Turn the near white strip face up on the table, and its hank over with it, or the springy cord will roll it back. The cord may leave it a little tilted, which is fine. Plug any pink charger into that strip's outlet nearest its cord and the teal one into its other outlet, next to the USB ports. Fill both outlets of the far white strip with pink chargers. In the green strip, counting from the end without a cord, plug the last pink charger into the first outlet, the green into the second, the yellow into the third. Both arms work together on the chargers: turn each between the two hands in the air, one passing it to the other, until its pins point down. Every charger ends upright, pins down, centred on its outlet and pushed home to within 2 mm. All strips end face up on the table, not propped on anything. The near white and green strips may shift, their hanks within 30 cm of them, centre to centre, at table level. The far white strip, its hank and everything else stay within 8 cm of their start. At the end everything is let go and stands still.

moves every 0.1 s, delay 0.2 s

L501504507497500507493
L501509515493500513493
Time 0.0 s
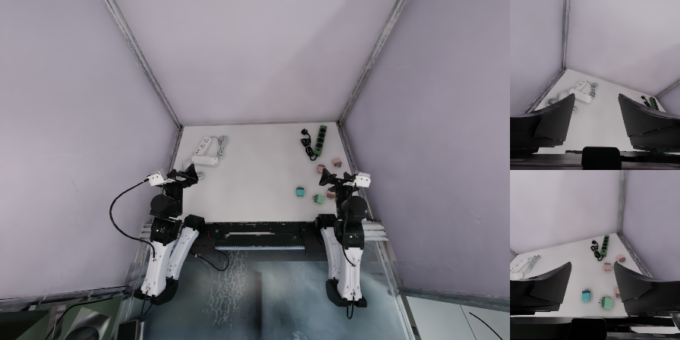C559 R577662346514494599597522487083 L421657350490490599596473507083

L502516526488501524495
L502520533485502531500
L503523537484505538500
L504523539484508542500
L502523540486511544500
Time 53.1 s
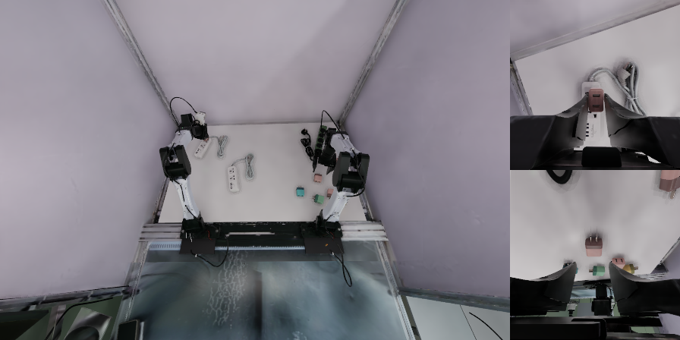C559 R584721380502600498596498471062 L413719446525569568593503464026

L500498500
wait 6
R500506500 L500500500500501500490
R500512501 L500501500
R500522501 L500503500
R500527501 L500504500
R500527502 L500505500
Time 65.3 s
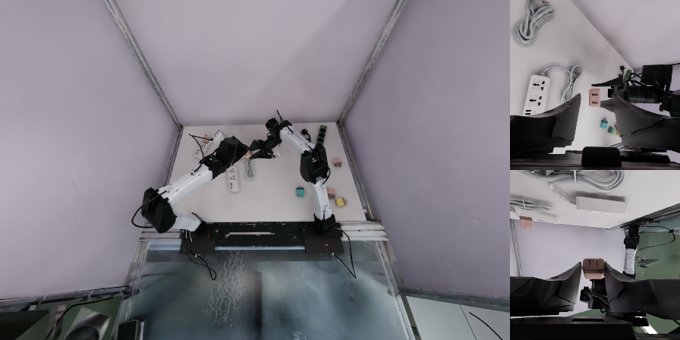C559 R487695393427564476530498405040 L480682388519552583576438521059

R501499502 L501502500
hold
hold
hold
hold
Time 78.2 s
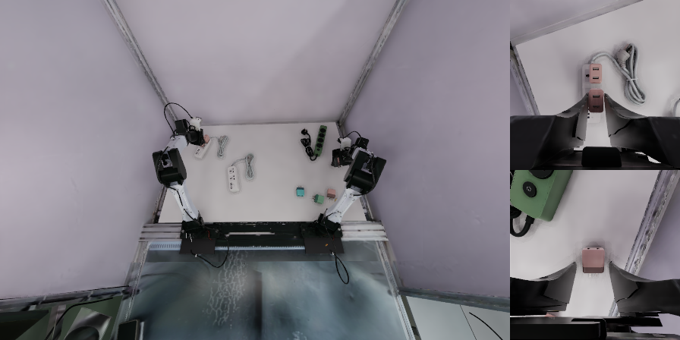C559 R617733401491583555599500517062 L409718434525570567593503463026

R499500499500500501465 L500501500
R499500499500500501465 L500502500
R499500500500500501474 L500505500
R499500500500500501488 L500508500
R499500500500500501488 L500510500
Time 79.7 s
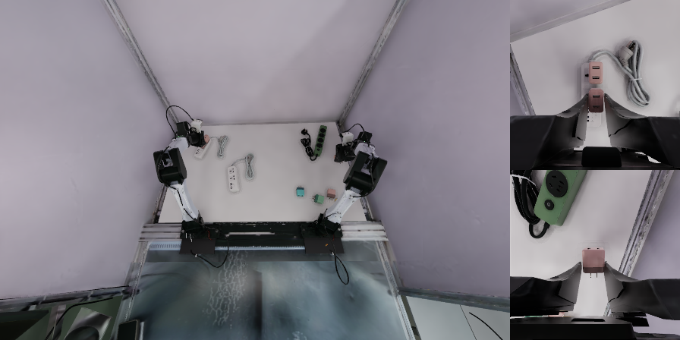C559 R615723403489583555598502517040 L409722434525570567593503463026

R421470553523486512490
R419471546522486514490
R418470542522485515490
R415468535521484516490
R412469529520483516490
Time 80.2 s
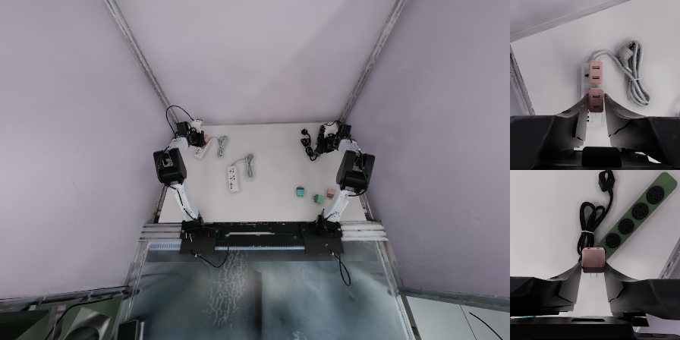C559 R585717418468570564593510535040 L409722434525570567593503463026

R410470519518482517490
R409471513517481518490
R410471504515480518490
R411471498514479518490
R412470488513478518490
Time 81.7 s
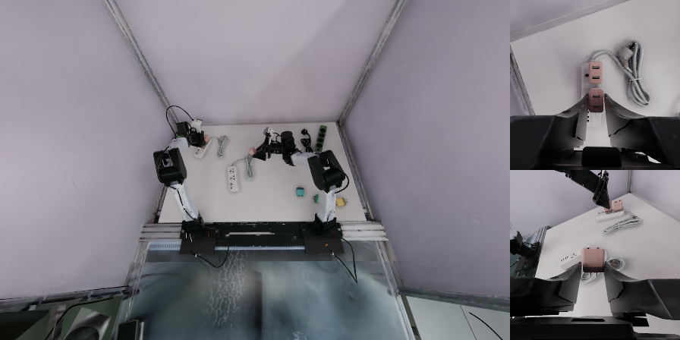C559 R491699396403514519523532592040 L409722434525570567593503463026

R489486487505494506490
R497489498504498504490
R501492503504500503490
R501494503503501502490
R501494504503501502490
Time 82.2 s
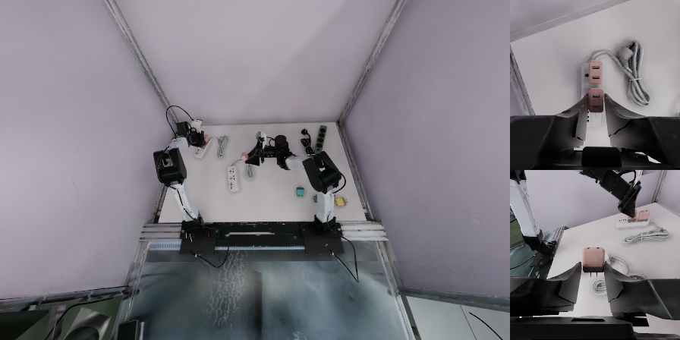C559 R482695386400506506507531595040 L409722434525570567593503463026

R502495503503501501490
R502496503
R502498503
R501498502
R501498501
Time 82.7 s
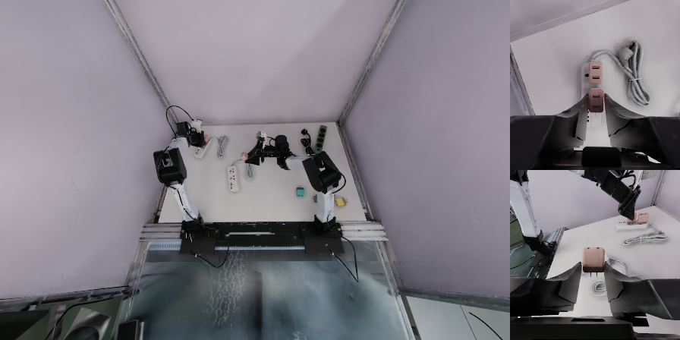C559 R482694386400505506507529595040 L409722434525570567593503463026

R500498501
R500498501
hold
hold
R500498501
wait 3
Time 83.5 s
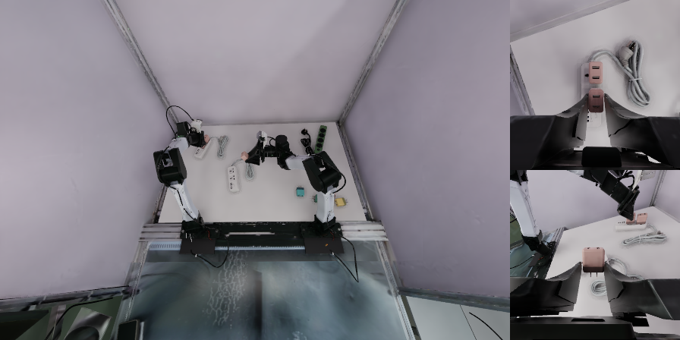C559 R483694387400505506507529595040 L409722434525570567593503463026

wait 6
L500508497498499500490
L500515493496499500490
R500498500 L500519490495499500490
R500498500 L500523488495499500490
R500498500 L500528484493499499490
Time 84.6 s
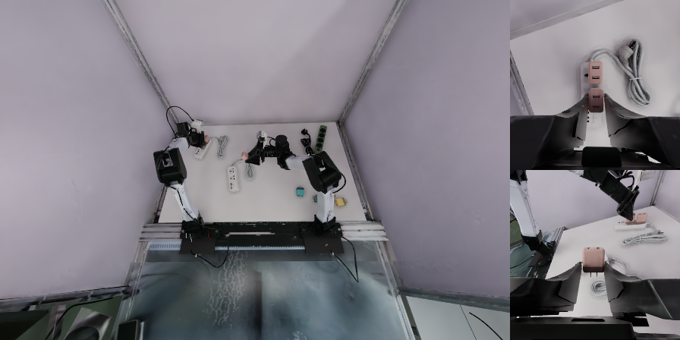C559 R483694387400505506507529595040 L409723434525570567593503463026

R500498500 L501532480492499499490
R500498500 L501537478490499499490
R500498500 L503542475488500499490
R500498500 L503545473486500499490
R500498500 L503547472484499498490
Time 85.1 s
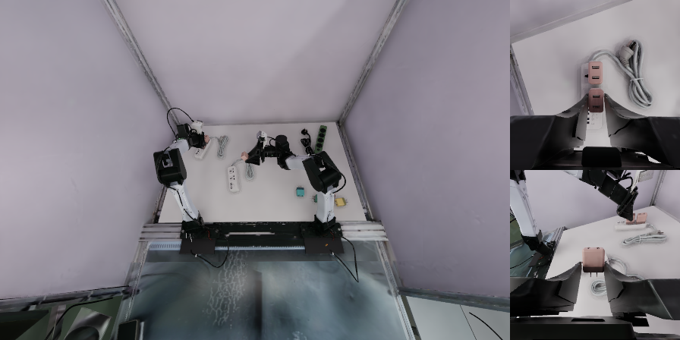C559 R483694387400505506507529595040 L409723434524568570593505463026

R500498500 L503546473482499498490
R500498500 L503548473480499498490
R500498500 L503551472478499498490
R500498500 L503552471478499498490
L502554469479498498490
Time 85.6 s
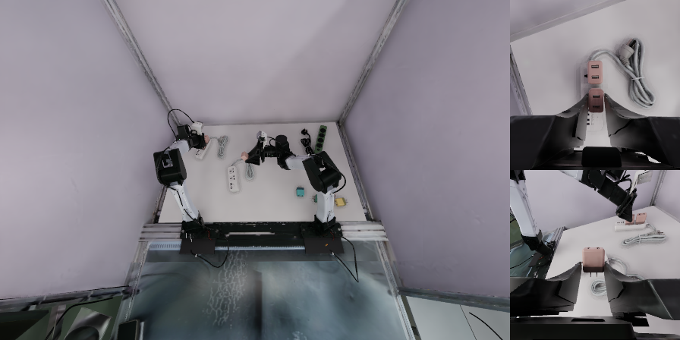C559 R483694387400505506507529595040 L409724433524568570593505463026

L502556467480498498490
L502558465480498498490
L503560463480499498490
L503562462480499498490
L504564461479499498490
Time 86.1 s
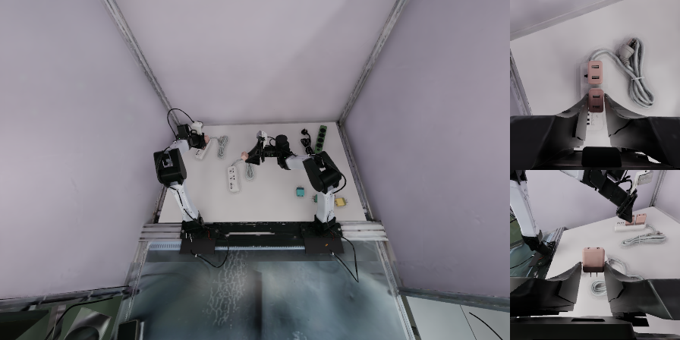C559 R483694387400505506507529596040 L409724433524568569593504463026

L504566460478499498490
L504567458478499498490
L504569457477499497490
L504571456476499497490
L504572455475499497490
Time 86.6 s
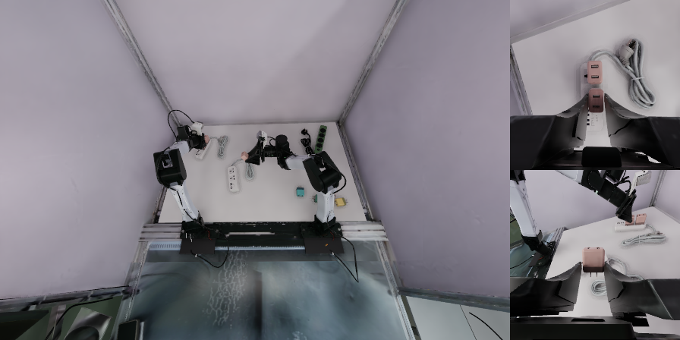C559 R483694387400505506507529596040 L409724433524566571593506463026

L505574453475498497490
L505575452474498497490
L505577451473498497490
L505578449472498497490
L505580448472498497490
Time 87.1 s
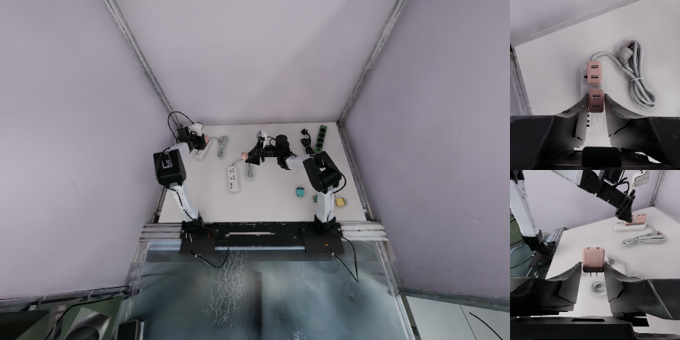C559 R483694387400505506507529596040 L410724433525563573592507463026

L505581447471498497490
L505583446470498497490
L500500500500500500490
hold
L500502498
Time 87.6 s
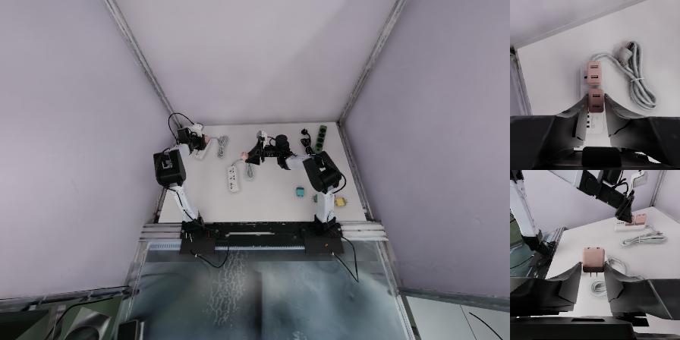C559 R483694387400505506507529596040 L410725433525561575592509463026

L499504497
L499501497
L499497497
L499492497498499500534
L499486497498499500534
L499475497498499500529
L497458502
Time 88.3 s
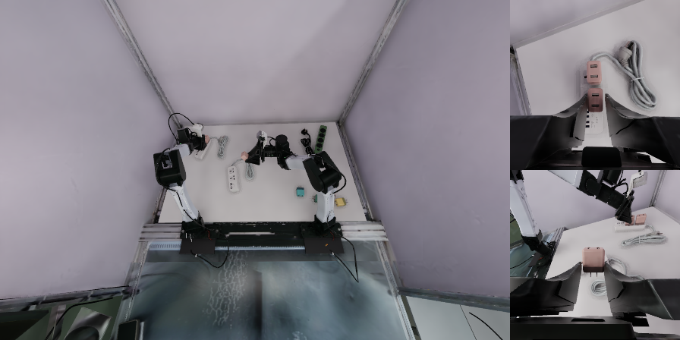C559 R483694387400505506507529596040 L410725432525562574592507462043

L496438506505499502500
L496423508508499502500
L509420504507498499500
L523427498504497495500
L547443487498494488500
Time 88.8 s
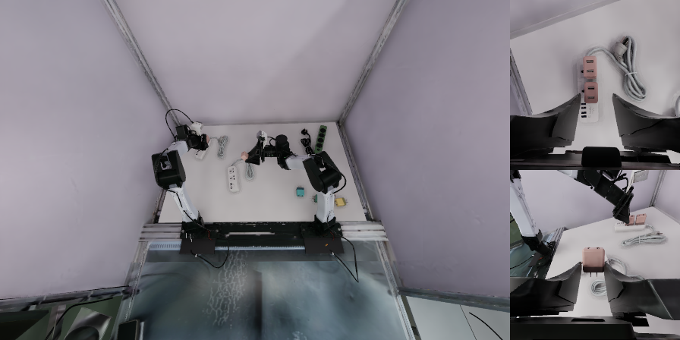C559 R483694387400505506507529596040 L410719430526567569592504462059

L567455481494492483500
L578460474491490480500
L578462469489487478500
L571465463487485478500
L567469459486483478500
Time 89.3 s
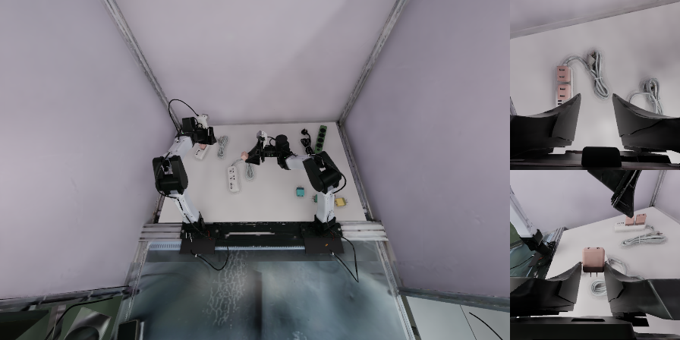C559 R483694387400505506507529596040 L431704424533568565593488465059

L564471455485482478500
L563471451484481479500
L558471450484481480500
L553471451484481481500
L540475458487482483500
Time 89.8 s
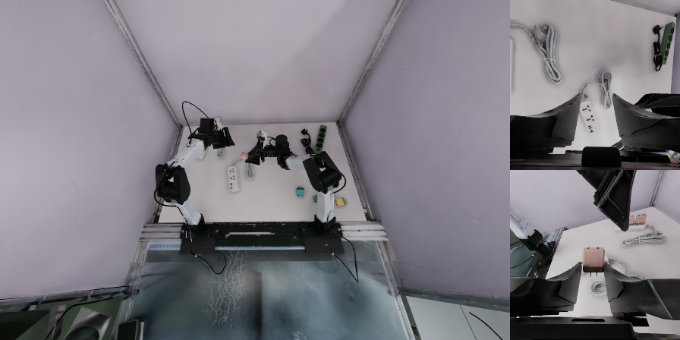C559 R483694387400505506507529596040 L460696406541572556591461483059

L530479466489483486500
L514484481493486491500
L505486493497490494500
L499488500501493497500
L498488503503495498500
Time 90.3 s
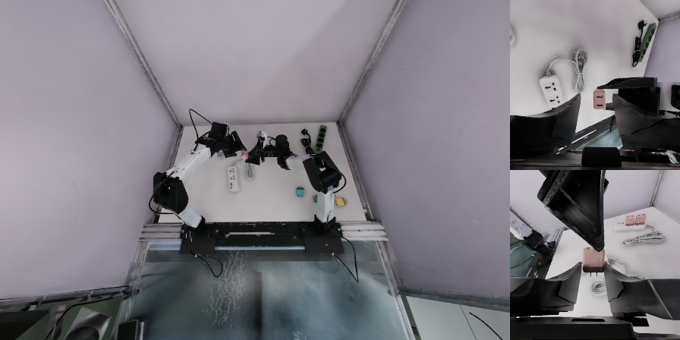C559 R483694387400505506507529596040 L476690391545575549584446504059

L498487503504496499500
L499487503504497499500
L499488503504497499500
L500489502504499499500
L501493502503499499500
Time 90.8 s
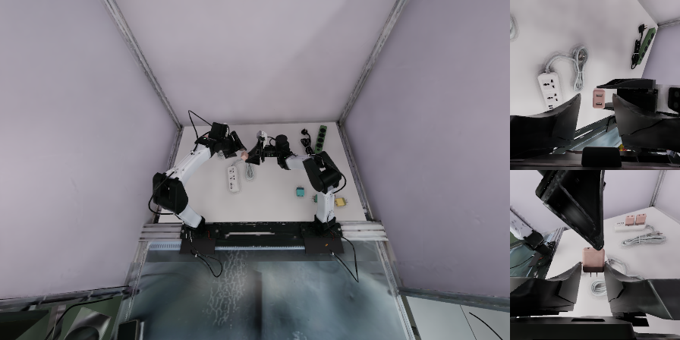C559 R483694387400505506507529596040 L476689391544575550584446508059

L502496502
L502499503
L502500502
L502500502
L501500502
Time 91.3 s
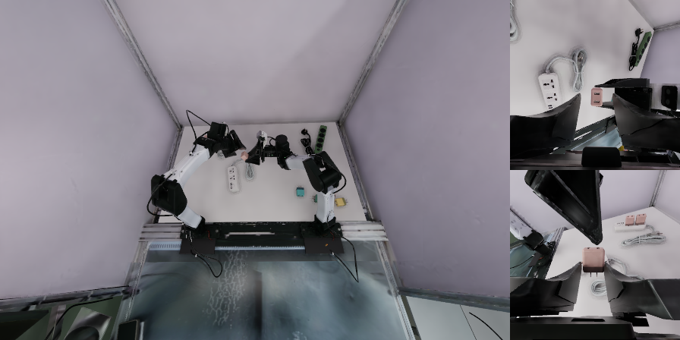C559 R483694387400505506507529596040 L476687391543573552583445508059

hold
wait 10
L502505498
L504507496500501500500
L507512494
L510513492
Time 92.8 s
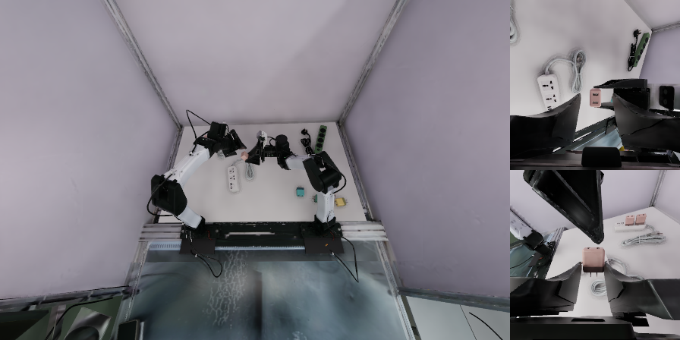C559 R483694387400505506507529596040 L476687392544573553583444507059

L509509494
L508505497
L505502499503499499500
L505502500503498499500
L505503499
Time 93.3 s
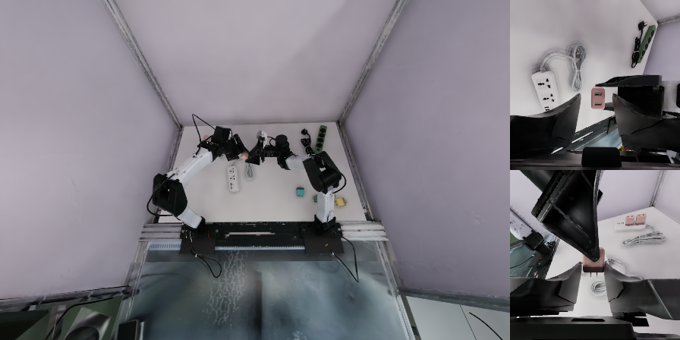C559 R483694387400505506507529596040 L479692389545574551583445506059

L505502499
L505501499
L503500499
L501498500
L500497500
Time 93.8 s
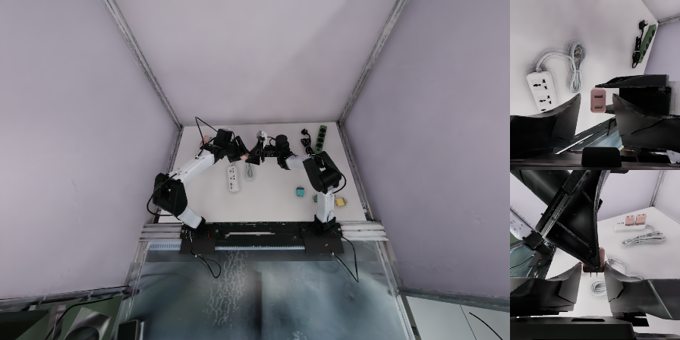C559 R483694387400505506507529596040 L481695388545573551583445506059

L500497500
L499497500
L500497499
L500497499
L500496499
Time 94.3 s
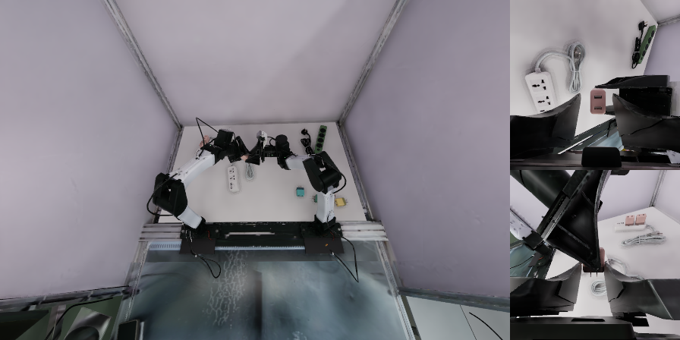C559 R483694387400505506507529596040 L481696389544573552583445506059

L500496500
L499496500
L500498500
hold
hold
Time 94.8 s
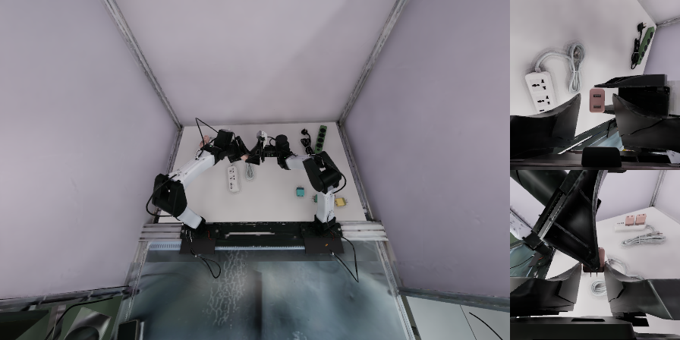C559 R483694387400505506507529596040 L482695388544572553583444506059

hold
L500501500499501501460
L500501500499501501460
L500501500499501500463
L500501500499500501485
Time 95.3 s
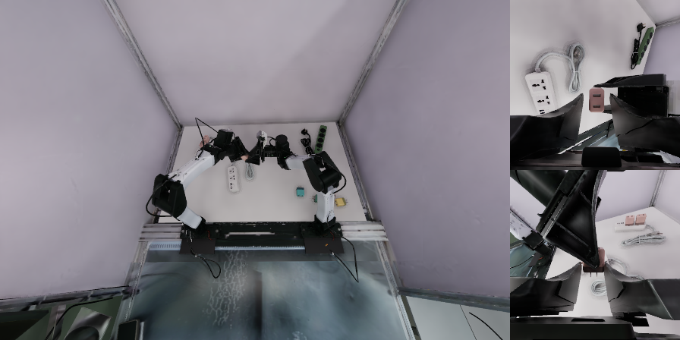C559 R483694387400505506507529596040 L482695388544572553583444506037

L499501500499500501485
L499501500499500501485
R500500500500500500523
R500500500500500500523
R500500500500500500520
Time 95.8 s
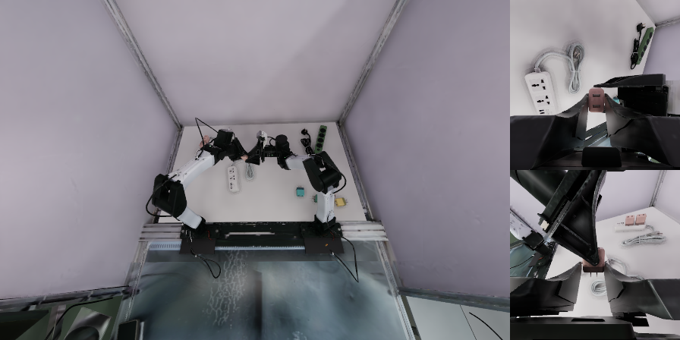C559 R483694387400505506507529596041 L482694388544572553583444506026

L501499502
L501497503
L501498503
L501499503
R507500500 L501501502
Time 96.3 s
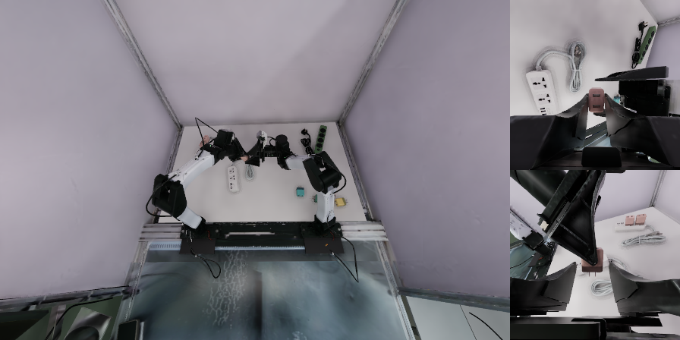C559 R483694387400505506507528596062 L481694388544573552583445507026

R514500499 L501501502
R528500499
R539501496498500499500
R541504498492505497500 L496504498503499505490
R536508501485509494500 L491509495505498510490
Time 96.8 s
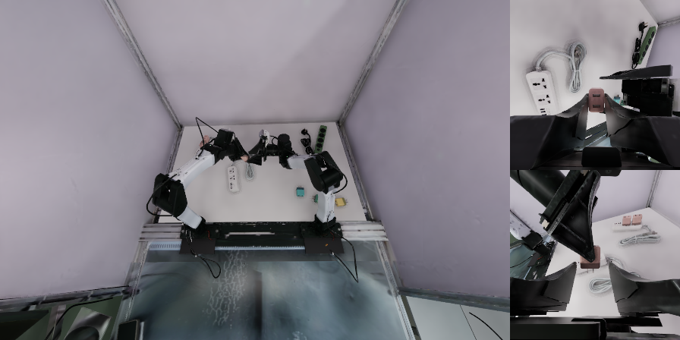C559 R487693389400505508509528596062 L481695388544573552583445507026

R529517505475516489500 L481517489508496520490
R525527507465521485500 L472524483510495528490
R529537506459527480500 L459523478512493536490
R534542504456530477500 L451516478515492540490
R541542497456531474500 L449511483516491538490
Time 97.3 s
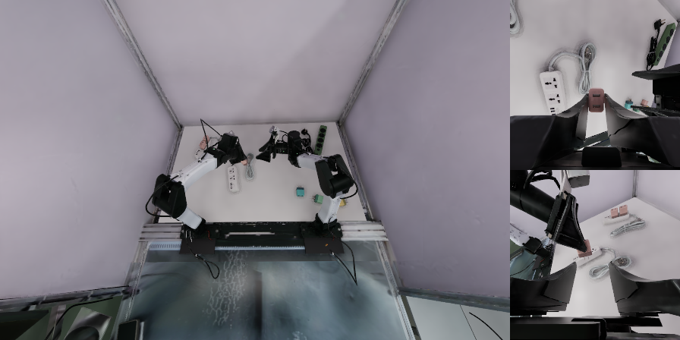C559 R499692392403514521525541588062 L478701385529577557592461506026

R547541488457531472500 L449512487514491535490
R555545475458531470500 L458513497510492526490
R560550465458530468500 L468513506507494517490
R566553453458528465500 L479510510506495509490
R570553445459527464500 L485511509504497505490
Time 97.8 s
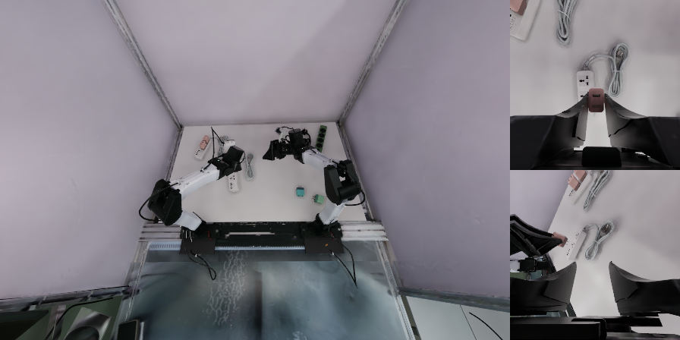C559 R511701393424552539565558550062 L466708380497573568600498506026

R574546435461524462500 L488513505502497504490
R577538427462522461500 L488512502500497504490
R576527422464519461500 L488510500500497503490
R575521419465517462500 L488510499499497503490
R565514425469513467500 L488509499499497503490
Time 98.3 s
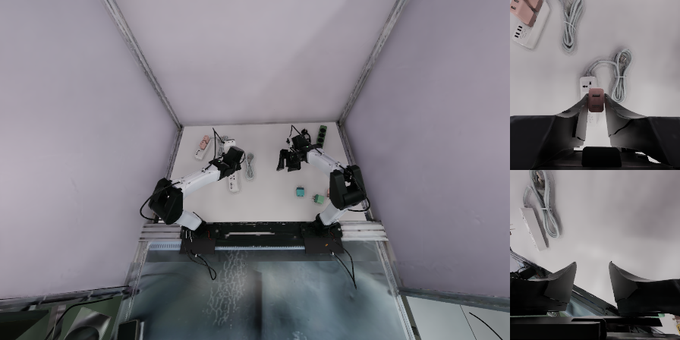C559 R533715379463589528593537506062 L465708383495570571600502506026

R556509432472510471500 L488510498499496503490
R539507447478506479500 L489509498499497503490
R527507460483504486500 L493507498499498502490
R517506470487503491500 L496503500
R513506476490502494500
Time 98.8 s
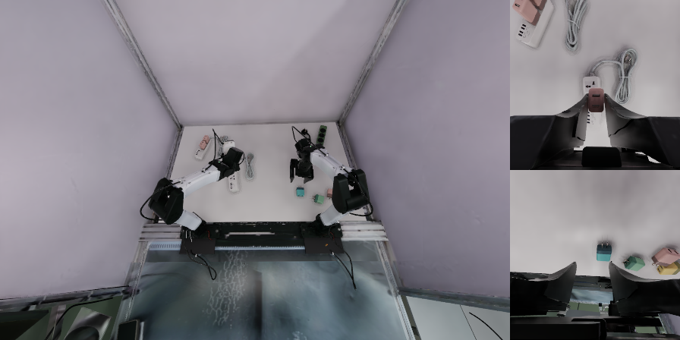C559 R550717363494600508599507489062 L463710383492570571600504508026

R510506478491502495500
R509506479491502495500
R508505481492502496500
R506503487494501497500
R503502493497500499500
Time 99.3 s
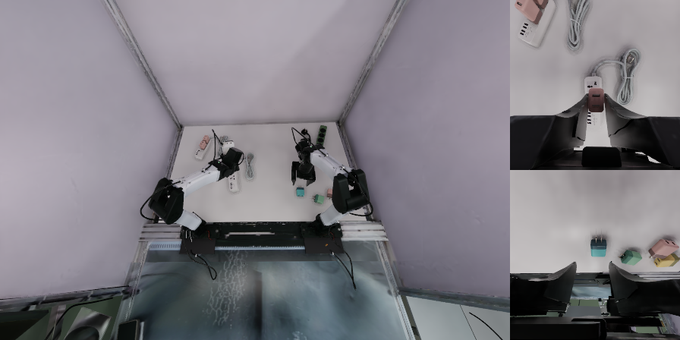C559 R552718359499600502599501487062 L462711383491570571600504509026

R501501497
hold
hold
R499500502
R499500502
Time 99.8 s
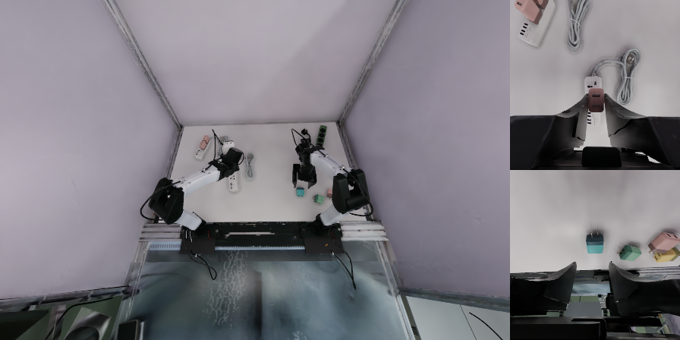C559 R553719357501600498599499486062 L462711383491570571600504509026

R499500502
R499500502
hold
R500506502 L500501502
R501513503 L499502505500499500490
R501524504500499500500 L498504509
R501530507 L498504512501498500490
R500530509 L499501512
R499528510501497500500 L501500510
R499524509502497501500 L502499508
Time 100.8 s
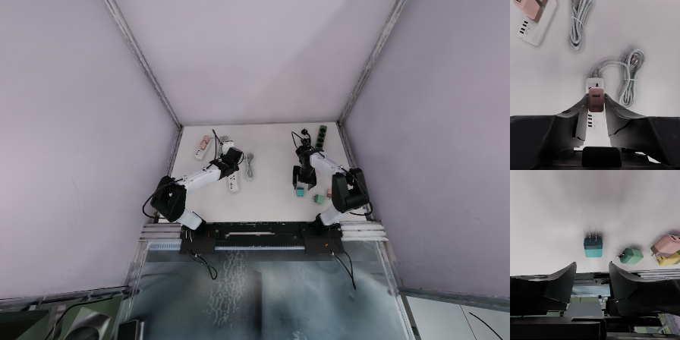C559 R554724356501600497599498486062 L460713384488571569599506511026

R498521508502497501500 L502499507
R499519506 L501500506
R498515506 L501501504
R499514505 L501503502
R499514504 L501505501
